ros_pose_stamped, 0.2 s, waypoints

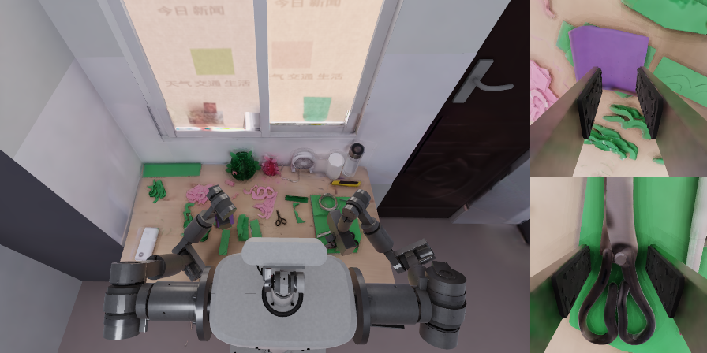R 324 -250 20, -1 0 -100, 96 29 -1, 46. L 431 246 87, 20 7 -98, -92 -34 -22, 28. Camera -137 15 1276, 55 3 -84, 2 -100 -3
right_pose: {position: {x: 0.3240, y: -0.2498, z: 0.0203}, orientation: {x: -0.597, y: -0.802, z: 0.000, w: 0.004}}
right_gripper: {position: 0.0458}
left_pose: {position: {x: 0.4311, y: 0.2459, z: 0.0871}, orientation: {x: -0.816, y: 0.568, z: -0.064, w: 0.087}}
left_gripper: {position: 0.0277}

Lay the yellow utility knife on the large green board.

right_pose: {position: {x: 0.3240, y: -0.2498, z: 0.0203}, orientation: {x: -0.597, y: -0.803, z: 0.001, w: 0.004}}
right_gripper: {position: 0.0437}
left_pose: {position: {x: 0.4319, y: 0.2497, z: 0.0862}, orientation: {x: -0.815, y: 0.569, z: -0.065, w: 0.086}}
left_gripper: {position: 0.0274}
